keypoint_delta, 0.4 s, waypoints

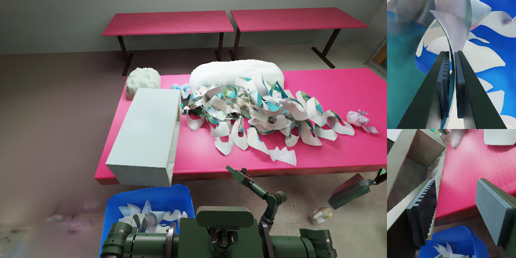R 205 966 517, -54 35 77, 62 78 8, 37. L -272 1278 222, -11 86 50, 94 -6 33, 5. Camera 1132, -1 76 65, 100 1 0

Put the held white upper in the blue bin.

R498502501503504499497498497 L501519499494499499504499503
